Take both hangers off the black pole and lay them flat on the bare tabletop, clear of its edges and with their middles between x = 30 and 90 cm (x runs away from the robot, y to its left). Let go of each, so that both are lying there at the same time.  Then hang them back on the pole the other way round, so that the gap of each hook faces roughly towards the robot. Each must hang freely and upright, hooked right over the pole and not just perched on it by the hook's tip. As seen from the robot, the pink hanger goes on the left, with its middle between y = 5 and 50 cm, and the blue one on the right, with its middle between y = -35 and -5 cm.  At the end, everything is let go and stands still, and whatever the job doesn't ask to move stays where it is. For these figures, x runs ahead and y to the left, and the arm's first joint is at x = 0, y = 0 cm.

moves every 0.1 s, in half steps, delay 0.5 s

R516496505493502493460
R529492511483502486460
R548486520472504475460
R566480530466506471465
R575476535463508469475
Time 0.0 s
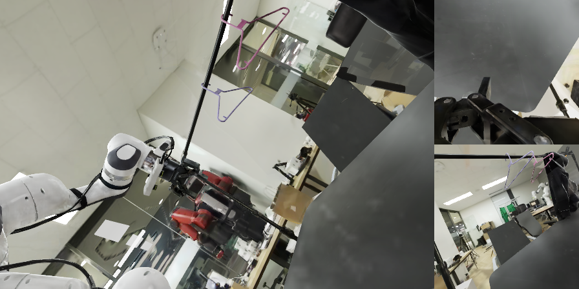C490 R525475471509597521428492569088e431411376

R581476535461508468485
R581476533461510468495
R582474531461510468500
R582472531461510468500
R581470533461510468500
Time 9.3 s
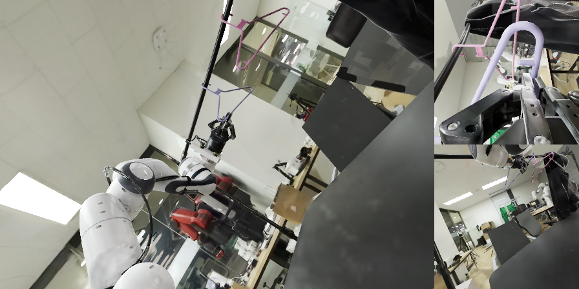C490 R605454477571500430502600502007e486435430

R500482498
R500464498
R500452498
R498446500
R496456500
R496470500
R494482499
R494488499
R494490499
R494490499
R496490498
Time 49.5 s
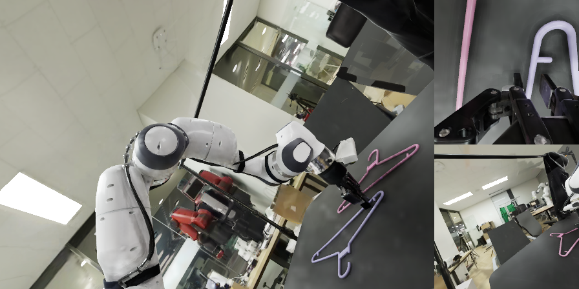C490 R580593450483597519424499435021e517449396

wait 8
R498464500
R498430500
R506388501503508506494
R510358501507514513494
R520364502512524523494
R532384503515530531494
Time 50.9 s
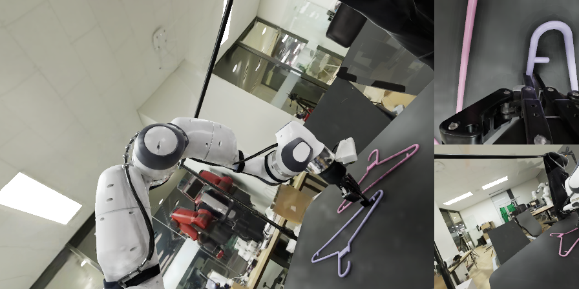C490 R581593450483597519424499435006e516448396

R546412506517534538494
R553432513521536540494
R558444521523538540494
R564450526523538540494
R568452528523538540494
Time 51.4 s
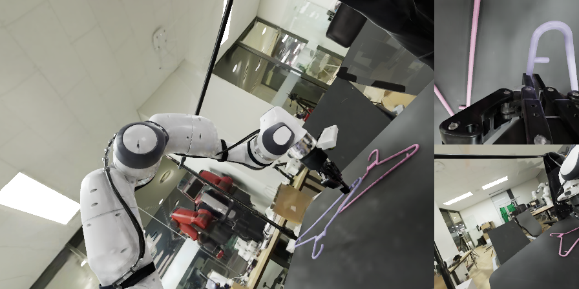C490 R582573449477595520420494440006e511440394

R572450526525540540494
R574448527525540540494
R576446523525540540494
R576446521525540538494
R576444521525540538494
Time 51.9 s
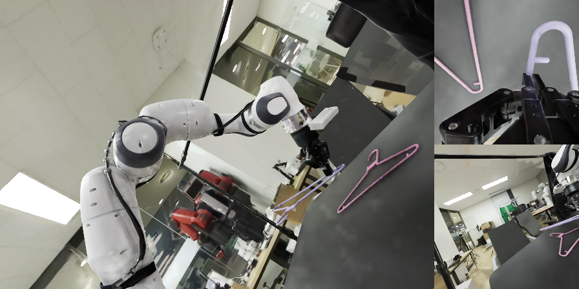C490 R587556447461586532413476458006e513442390

R577444519525540538494
R577442517525540538494
R577442515527540538494
R577442511527540538494
R578442507527542538494
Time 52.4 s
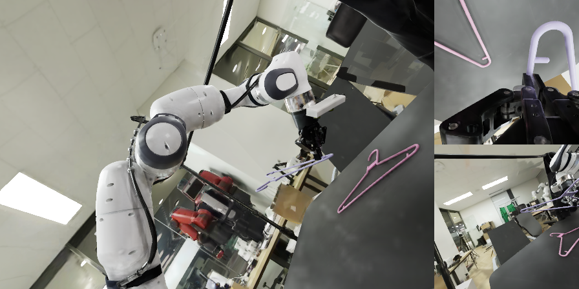C490 R595544449451573548413457476006e520454387

R578442505525542538494
R576440501525542538494e522652506
R574440499525542538494
R573446496521540536494
R566448498519538534494
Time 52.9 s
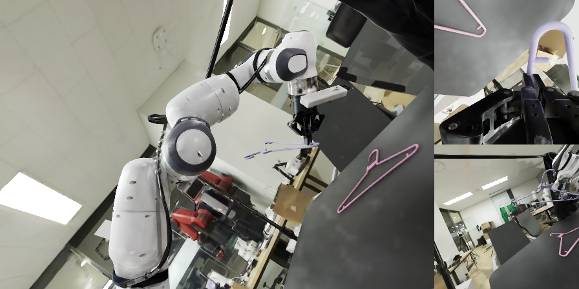C490 R604531451448556565423437492006e526468384

R564444500519538536494
R565438496521538536494
R569436492521542536494
R571436488521544538494e489440439
R568436486521544540494e484420430
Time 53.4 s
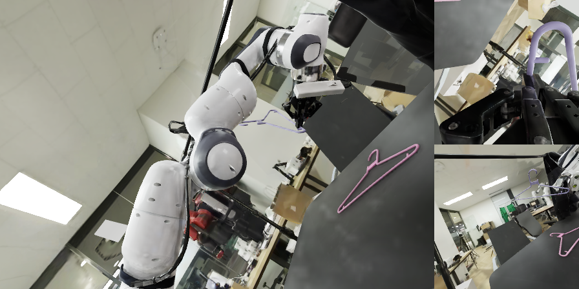C490 R614517452455536582441419502006e529482383

R556432485518542542494
R549436486515540539494
R547436488514540541494
R545424490514540541494
R545414486514540541494
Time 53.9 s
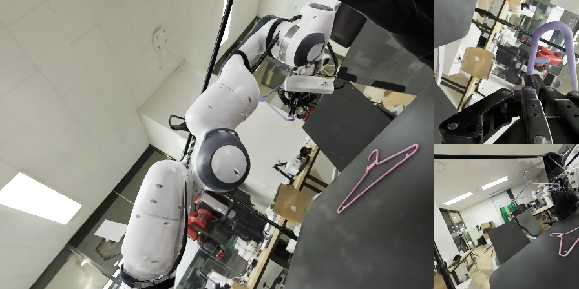C490 R624505453468519593462408506006e528482381

R534398481511532533494
R524386478508526525494
R514380475505520514494
R510378475503516508494
R508380475503514506494
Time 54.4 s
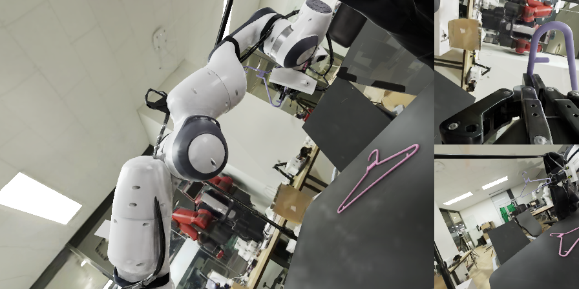C490 R634490454486505599487401503006e525469373

R508380475504512504494
R510388475504512504494
R512392475506512503494
R518426474506512503494
R525458472508510501494
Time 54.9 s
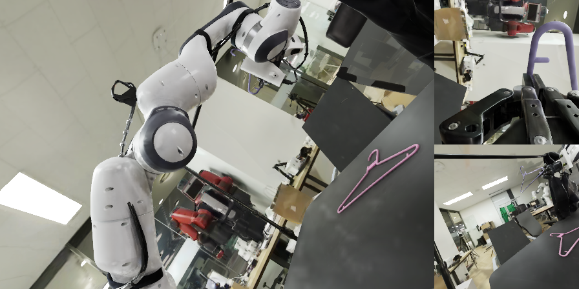C490 R635467454494501600499400501006e520455371

R531484473508510501494
R533498473510510501494
R533500473510510501494
R533500473510510501494
R528500474508508501494
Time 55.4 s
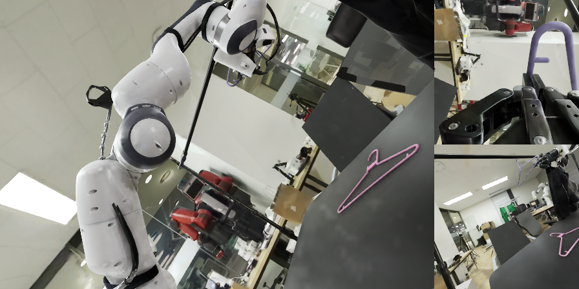C490 R632448454495503600500400503006e516447372

R520498484506506501494
R511496493
R506494503
R501492506
R500494504
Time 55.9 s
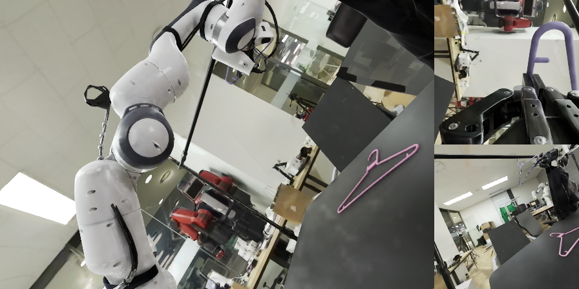C490 R634447452498502600501400502006e515447372

hold
hold
R500504500
R500504500
R500504500
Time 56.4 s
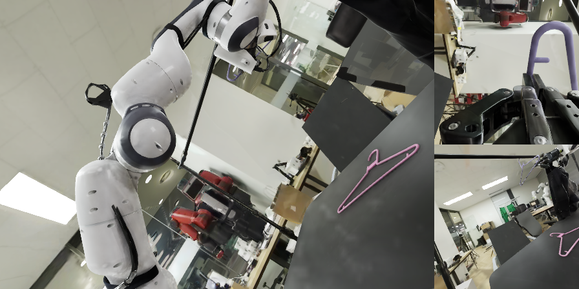C490 R635446450500499600502400499006e516448371

hold
hold
hold
hold
R478502494
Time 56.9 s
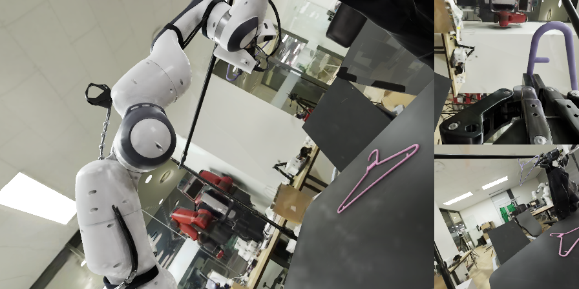C490 R636446450500499600501400499006e515447371

R455500488
R431500482
R412500476
R417502481
R421506485
R427510490
R438510495
R450510496
R462516497
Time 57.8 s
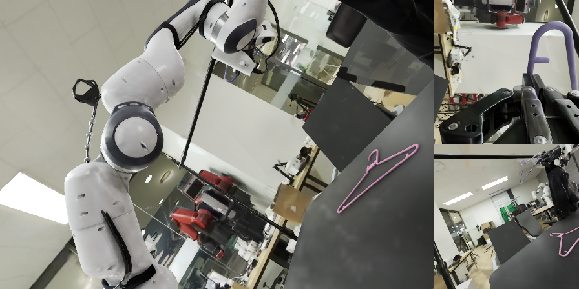C490 R631445448500498600499400498006e512443368

R470522499
R474528500
R476530498
R480528498
R482522496
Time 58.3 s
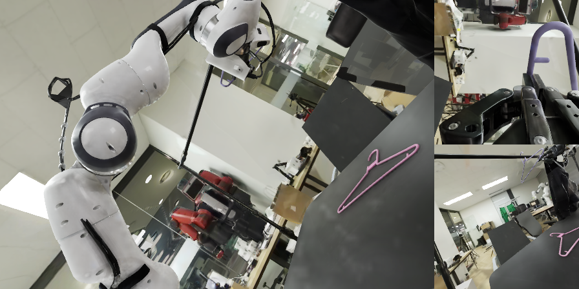C490 R625446447500499600500400499006e505436366

R484522497
R486524497
R486526495
R488522495
R488516495
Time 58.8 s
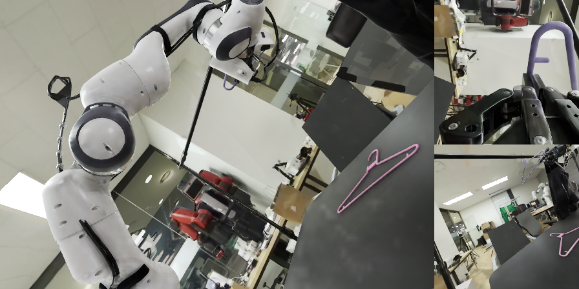C490 R623450447500500600500400500006e505435366

R490512495
R490508495
R490508495
R490508495
R490506497
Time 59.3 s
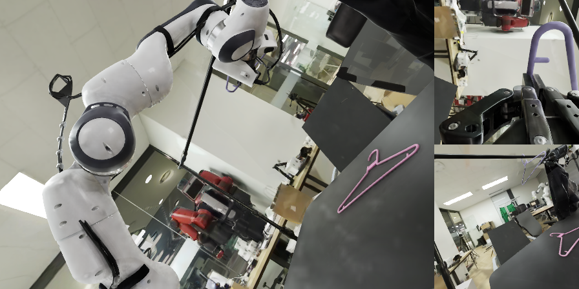C490 R623453447499500600500400500006e505436366

R490504497
R490502499
R490498501
R492498501
R494498501
hold
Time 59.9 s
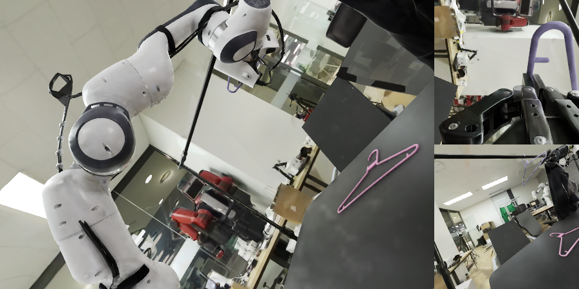C490 R623454447500499600500400499006e505436365

hold
hold
R504498498
hold
hold
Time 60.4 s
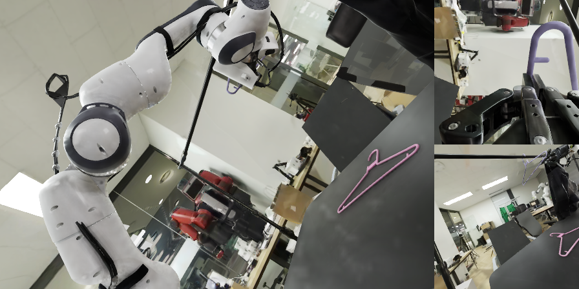C490 R621454447500500600501400500006e504434365

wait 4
R502498500502500500534
R502498500502500500534
R502500500500500500531
R502502500500498500522
R502502500500498500513
hold
hold
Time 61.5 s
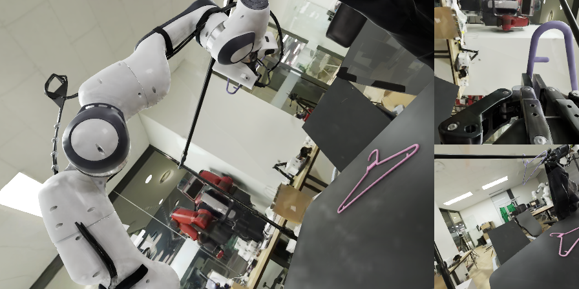C490 R621454447500500600501400500013e503434365

hold
hold
hold
hold
hold
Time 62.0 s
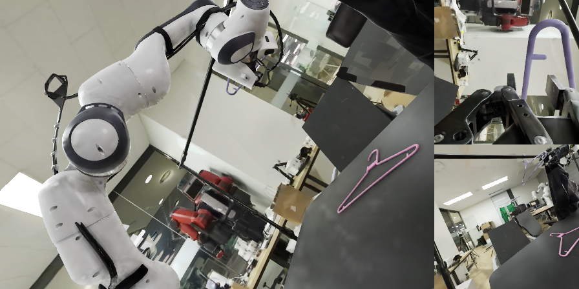C490 R621454447500499600501400499040e504434365

hold
R497502470
R497502440
R500500434
R497500417
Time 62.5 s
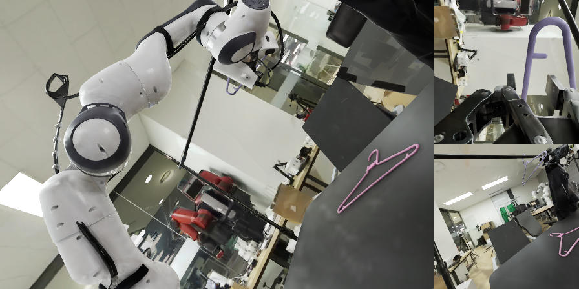C490 R622454447500499600501400499040e504435365

R496502411498502502500
R494506405
R494504429
R484528454491506507500
R474554476483512511500
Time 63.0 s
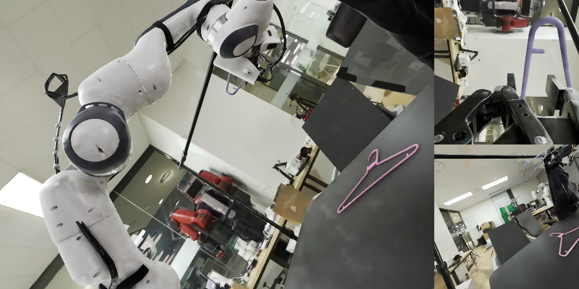C490 R622454440499500600500400500040e504435363

R463572489479514512500
R454586502473520514500
R447592511467522513500
R440598519463524513500
R446576515469520507500
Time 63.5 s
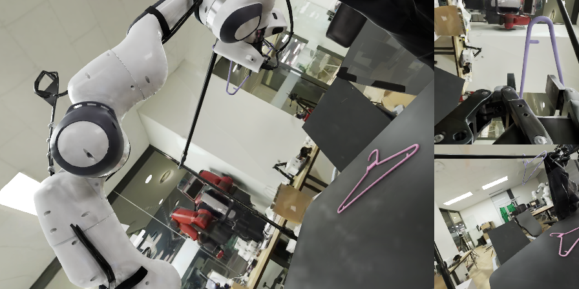C490 R622457425501502600501400502040e502435359

R443580513469520507500
R445588511467522509500
R442600515465524509500
R449580510471520507500
R448580516471520507500
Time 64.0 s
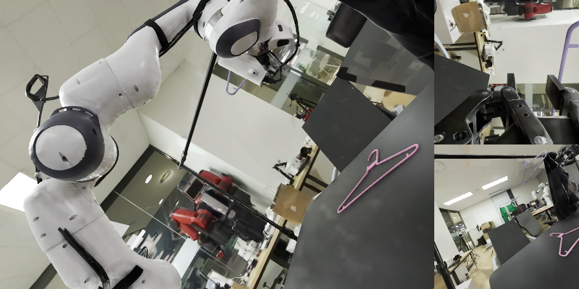C490 R618470427508514599510401513040e497429362

R450582518469522507500
R450590522467524509500
R445594529465526513500
R445594531465528515500
R445588529467526515500
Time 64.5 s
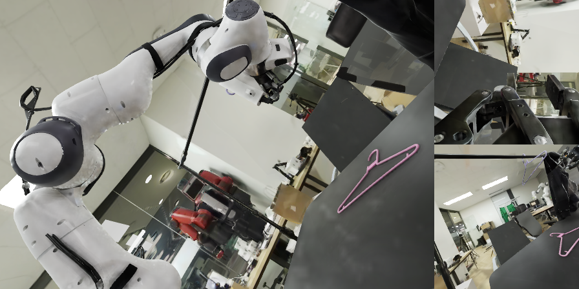C490 R612483431515529594518405527040e489422368

R447586531467528515500
R447588531465528515500
R449584530467526513500
R449586532465526515500
R451588530463524515500
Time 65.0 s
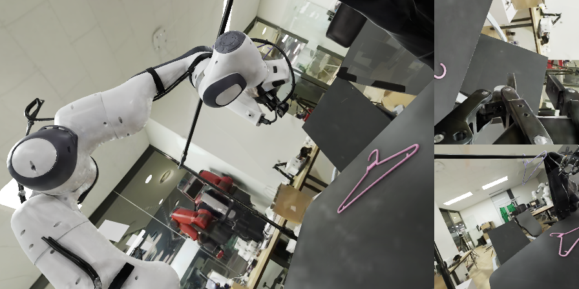C490 R607498438522547586527413540040e484418376

R454582526465524515500
R455582528465524515500
R459584531465524515500
R463582527467522513500
R465586531467522513500
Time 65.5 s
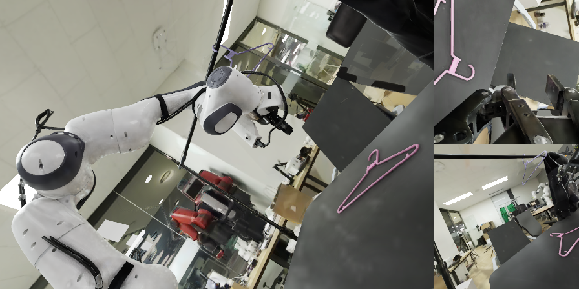C490 R603512447528563573540423550040e481416383

R467590529467524513500
R470582525469524511500
R469582529471524509500
R471580532471524509500
R473572530473522510500
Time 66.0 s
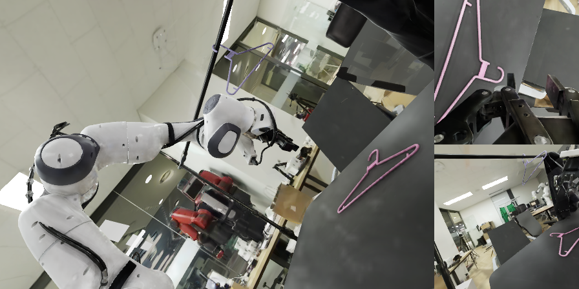C490 R597524457529579555553439559040e483417389

R477572538473522510500
R480572542473522512500
R482568541475522512500
R484572543473522512500
R484574545471522513500
